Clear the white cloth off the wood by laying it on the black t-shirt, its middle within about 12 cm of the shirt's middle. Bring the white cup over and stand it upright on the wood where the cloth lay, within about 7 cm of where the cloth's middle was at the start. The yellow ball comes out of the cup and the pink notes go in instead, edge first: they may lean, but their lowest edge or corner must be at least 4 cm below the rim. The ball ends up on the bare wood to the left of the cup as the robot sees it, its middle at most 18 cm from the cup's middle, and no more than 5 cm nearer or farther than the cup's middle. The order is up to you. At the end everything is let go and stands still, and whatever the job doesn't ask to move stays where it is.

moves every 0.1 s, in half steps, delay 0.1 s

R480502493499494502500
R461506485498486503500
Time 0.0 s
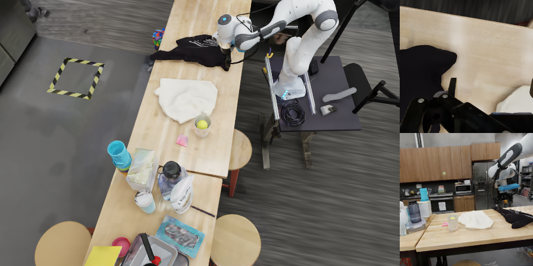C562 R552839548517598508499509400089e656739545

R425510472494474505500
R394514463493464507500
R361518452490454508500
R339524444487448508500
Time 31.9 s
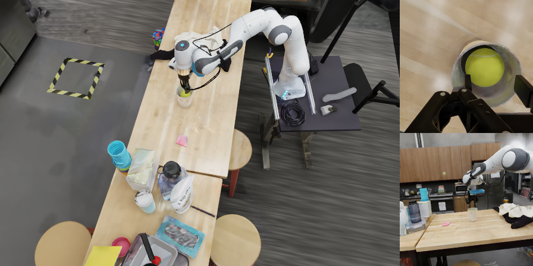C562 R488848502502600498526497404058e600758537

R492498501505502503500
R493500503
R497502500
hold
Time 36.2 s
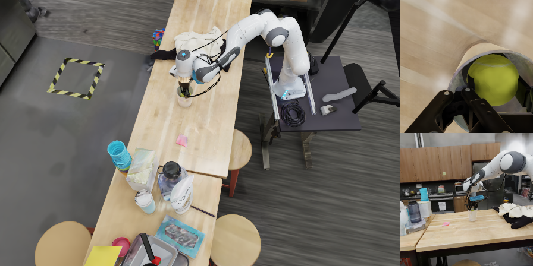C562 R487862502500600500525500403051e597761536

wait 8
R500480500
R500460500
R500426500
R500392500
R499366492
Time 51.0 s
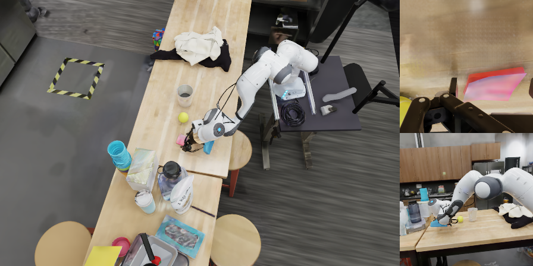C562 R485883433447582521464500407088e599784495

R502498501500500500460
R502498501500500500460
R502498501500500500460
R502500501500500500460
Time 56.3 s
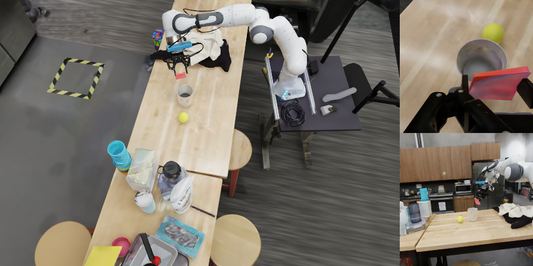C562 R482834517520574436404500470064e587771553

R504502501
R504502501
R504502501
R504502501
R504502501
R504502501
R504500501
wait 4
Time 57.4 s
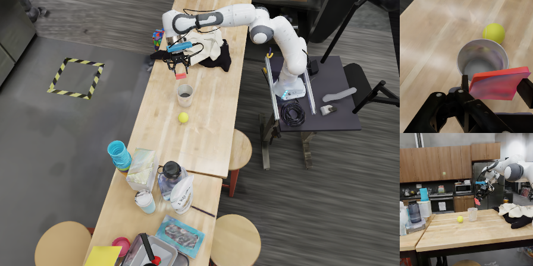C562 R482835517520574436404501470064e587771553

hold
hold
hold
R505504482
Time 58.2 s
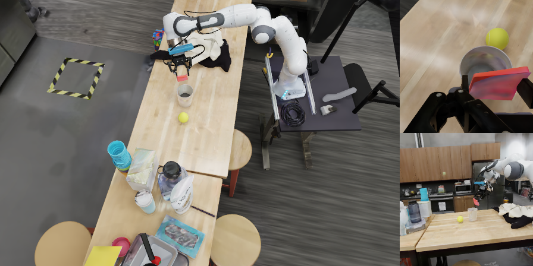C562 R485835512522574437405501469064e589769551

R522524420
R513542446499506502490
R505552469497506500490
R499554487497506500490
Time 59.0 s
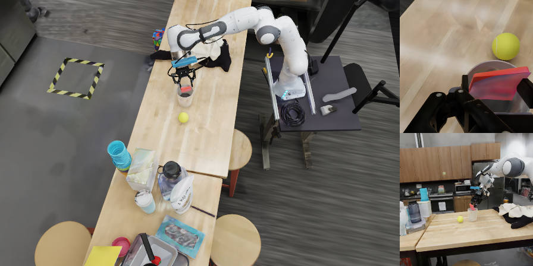C562 R490846501522575438405503470064e592765546

R486524492494500505490
R484522491494500505490
R484524491495500507490
R481524492497500505490
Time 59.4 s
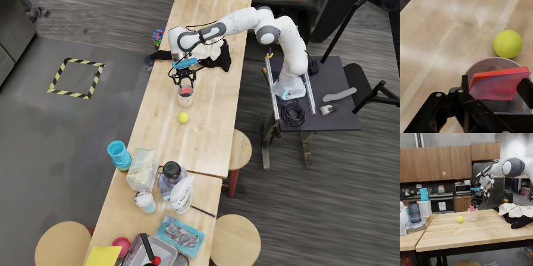C562 R490848501522575437404503471064e592765546

R482522490495500504490
R482516490495500504490
R481512489494500505490
R480510491495500507490
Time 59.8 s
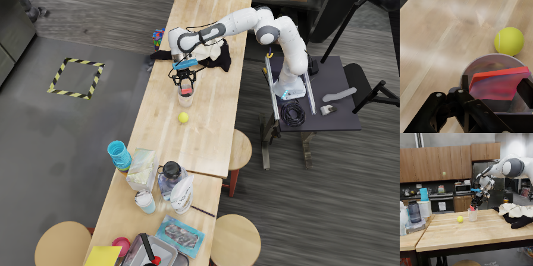C562 R490850502522575438404503471064e591766546

R481508489495500507490
R481506489495500504490
R484506491
R487504494
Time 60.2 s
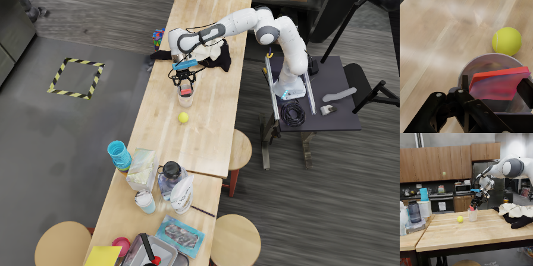C562 R489851501521575437404502471064e591766546

R488500499
R490496500
R493496503
R497496500
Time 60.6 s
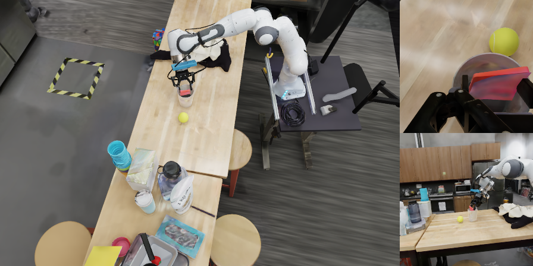C562 R488852500520574436404501471064e590767547

hold
R504500498
R506500499
R504500501
R504500501
R504498501
R504498501
R504498501
R504498501
hold
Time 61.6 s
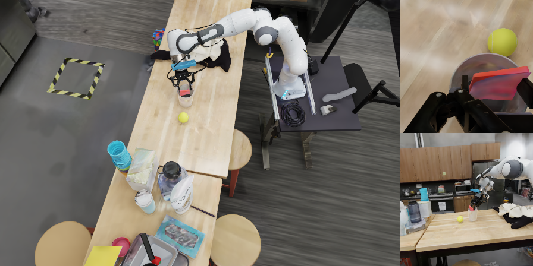C562 R488852500520574436404500471064e590768547

hold
hold
hold
R500500503502500501521
R500500503502500501521
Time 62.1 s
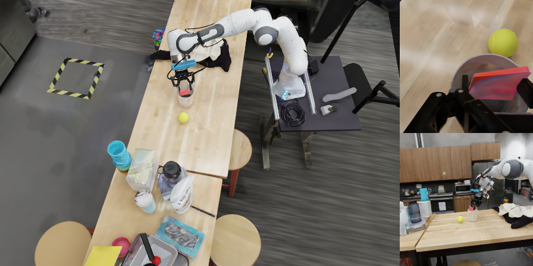C562 R488851500520574436404501471064e590768547

R500500503502500501521
R500500503502500501514
R502500501502500501505
hold
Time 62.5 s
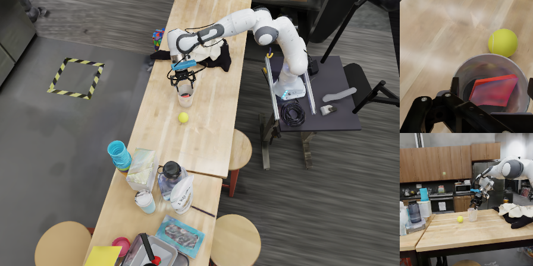C562 R488851500520574436404500471085e590767547

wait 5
R502504501
R500482507
R499460512
R493426531
R489400551
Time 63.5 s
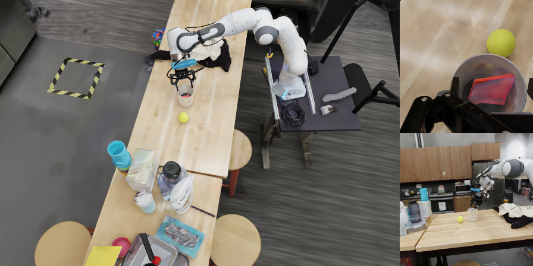C562 R487847501519574436404499471085e591766547

R482396568
R479404576
R480430564
R482452551
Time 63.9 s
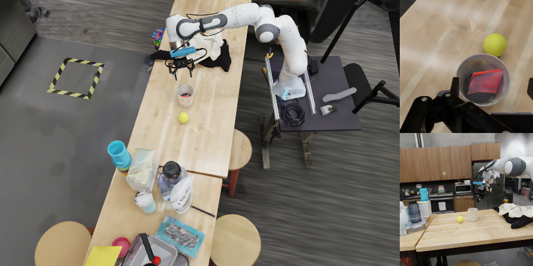C562 R486833510518574436404499471085e592765549

R485478529
R486498512
R488508504
R489512502
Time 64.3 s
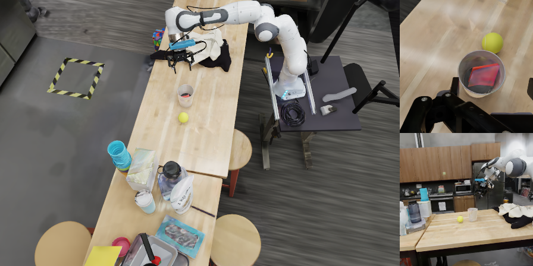C562 R485828514518575436404498471085e592765551

R491510503
R492508501
R492504501
R492500501
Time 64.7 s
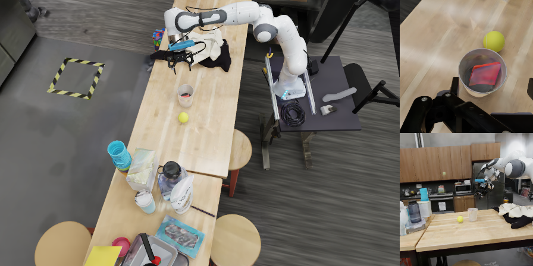C562 R484829515519574436404500471085e590767551

R493496500
R497494500
R500496500
hold
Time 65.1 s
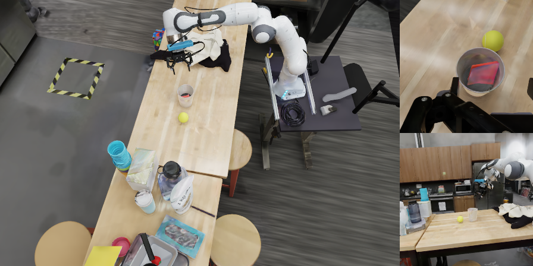C562 R483829515520574436404500471085e589769552

hold
hold
hold
hold
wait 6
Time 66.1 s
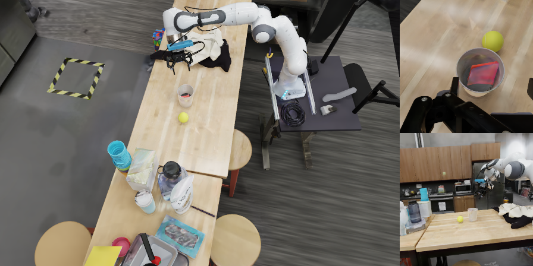C562 R483829515520574436404500471085e589769552

hold
hold
hold
hold
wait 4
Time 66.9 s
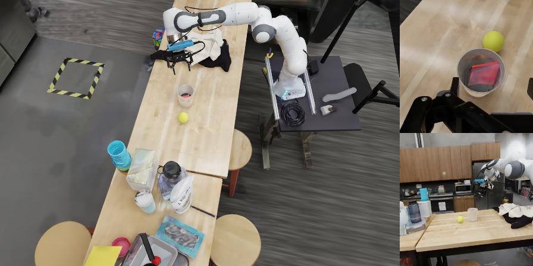C562 R484829515520574436404501471085e589768552

done
